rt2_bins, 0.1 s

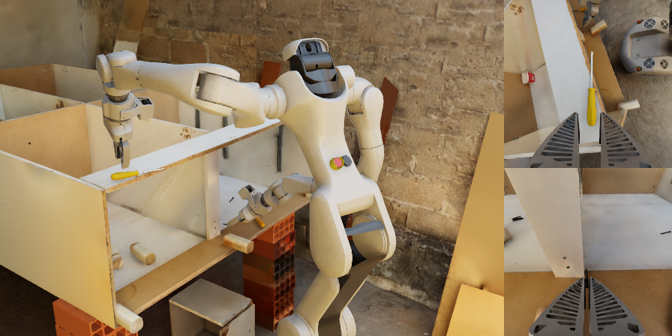R 532 -28 82, 71 27 -65, 35 -94 0, 6. L 244 501 552, 44 -11 -89, -90 -4 -44, 37. Base. Camera -1198 945 1057, 80 -50 -34, -53 -85 0

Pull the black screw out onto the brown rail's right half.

0 131 106 123 125 138 115 255 128 128 128 128 128 128 173 128 128 128
